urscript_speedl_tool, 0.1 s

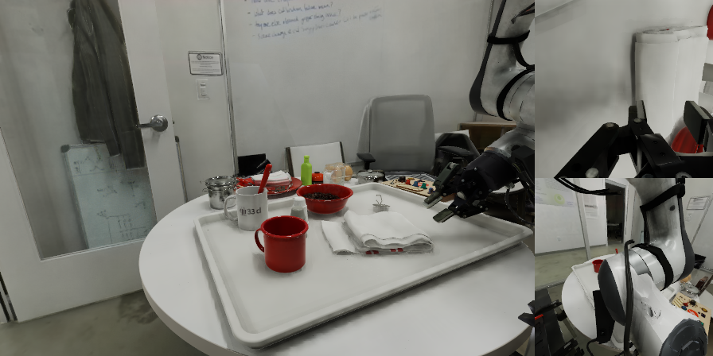R 360 234 537, -79 61 0, -61 -79 0, 38. Camera 301, -1 25 97, 100 5 0

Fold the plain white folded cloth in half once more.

speedl(in_tool([0.001, 0.003, 0.048, -0.01, 0.01, 0.04]), a=5)
rq_move(181)
